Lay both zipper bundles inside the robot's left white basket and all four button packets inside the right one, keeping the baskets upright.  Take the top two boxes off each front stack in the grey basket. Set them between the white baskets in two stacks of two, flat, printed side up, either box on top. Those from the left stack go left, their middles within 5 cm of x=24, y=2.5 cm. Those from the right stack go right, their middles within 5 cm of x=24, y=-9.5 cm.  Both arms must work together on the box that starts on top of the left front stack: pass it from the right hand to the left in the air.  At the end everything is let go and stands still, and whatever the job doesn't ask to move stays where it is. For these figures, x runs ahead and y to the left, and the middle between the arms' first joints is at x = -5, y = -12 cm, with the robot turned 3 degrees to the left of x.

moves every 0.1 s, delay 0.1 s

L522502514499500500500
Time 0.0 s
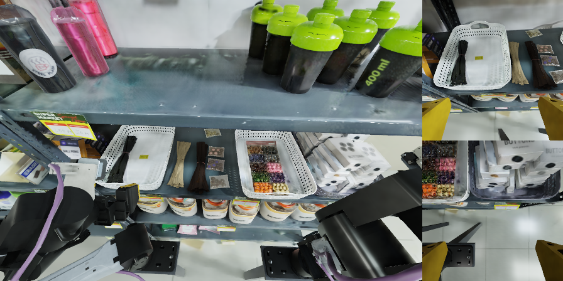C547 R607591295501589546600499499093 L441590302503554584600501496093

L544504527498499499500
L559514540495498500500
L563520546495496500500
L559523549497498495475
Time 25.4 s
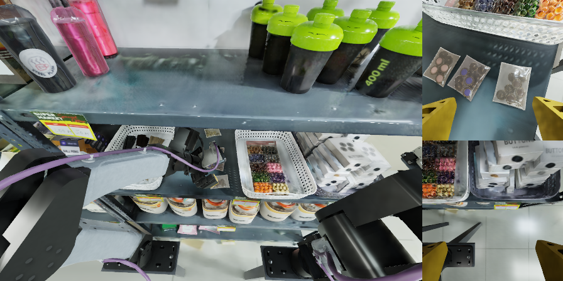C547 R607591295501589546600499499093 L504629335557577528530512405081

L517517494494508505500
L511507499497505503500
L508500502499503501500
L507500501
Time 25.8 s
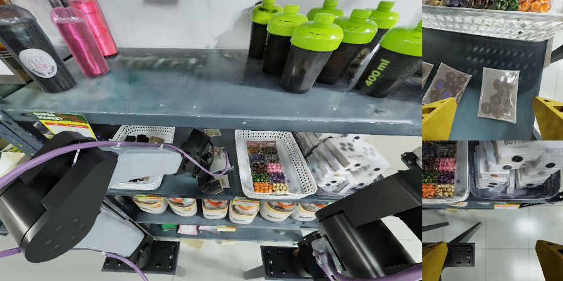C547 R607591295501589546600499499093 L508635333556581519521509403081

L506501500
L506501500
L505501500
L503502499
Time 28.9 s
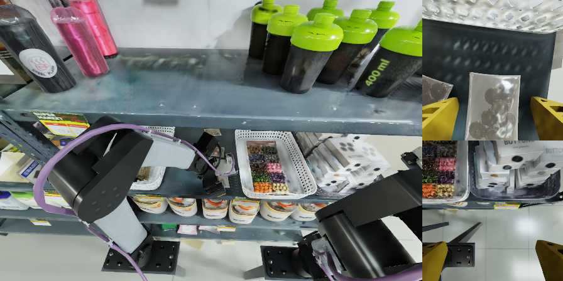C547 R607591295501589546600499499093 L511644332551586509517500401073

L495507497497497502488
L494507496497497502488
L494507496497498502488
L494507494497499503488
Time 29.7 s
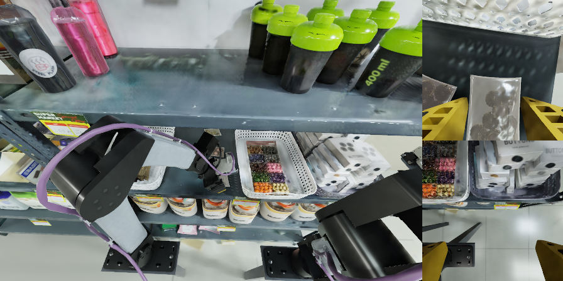C547 R607591295501589546600499499093 L512644333552585510519500402054

L495493495502500500494
L495480495505500497504
L495473495507500496500
L498465499510500495500
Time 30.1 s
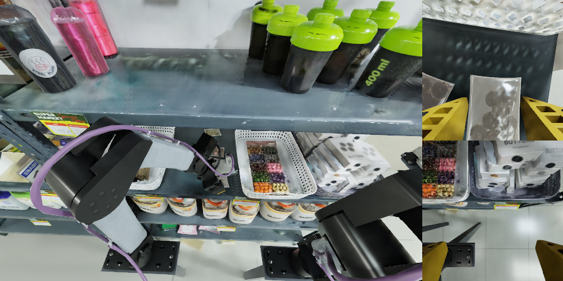C547 R607591295501589546600499499093 L510644331552585510519500402054

L503466506511500494500
L507469512511500494500
L507475512510500494500
L506478511509501495500
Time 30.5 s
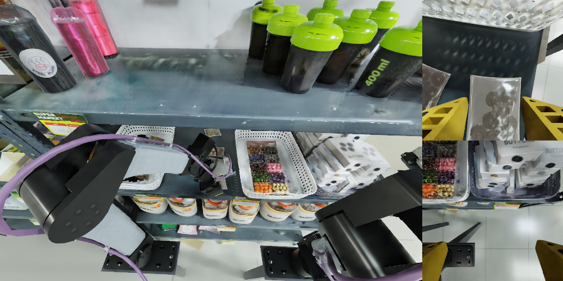C547 R607591295501589546600499499093 L509641329552585511520500402054

L507477512509501495500
L508476513509501495500
L508478512509501495500
L507482511508501496500
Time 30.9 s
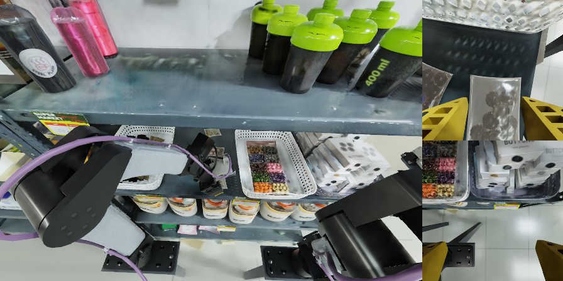C547 R607591295501589546600499499093 L509639329553584512520502402054

L506488509506501497500
L505492508504501498500
L504494508503500498500
L504494506503501498500
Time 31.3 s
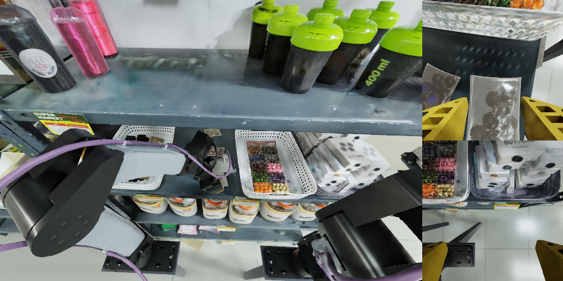C547 R607591295501589546600499499093 L510636330555582515520505402054

L503497504
L501499502
hold
hold
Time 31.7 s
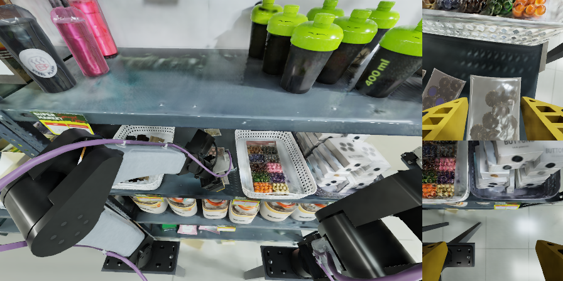C547 R607591295501589546600499499093 L510635332556581517519507402054

hold
hold
L498488510501489497500
L496476521503478494500
L498461532506470489500
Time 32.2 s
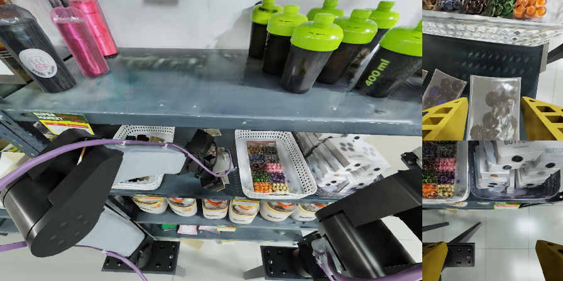C547 R607591295501589546600499499093 L510634332556581519522508403054

L500452538508466484500
L515451537508468480500
L528451535508471478500
L544460527506476479500
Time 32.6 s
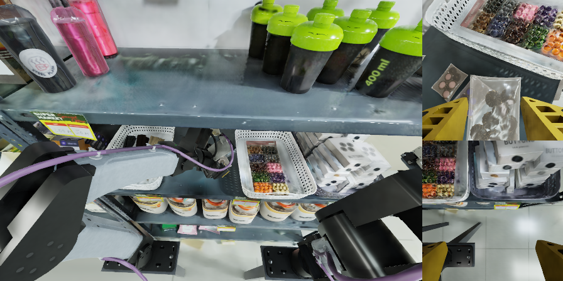C547 R607591295501589546600499499093 L512621342558570541548511413054

L556467519505480480500
L560487512501482486500
L559503507497483492500
L557518502494484499500
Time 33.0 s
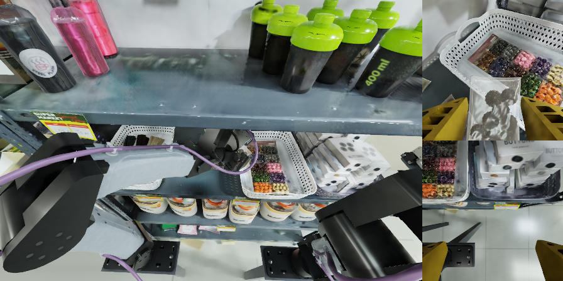C547 R607591295501589546600499499093 L531612345563558552560506420054

L555526498493484503500
L551541490488490508500
L545558480483496514500
L532561487484498515500
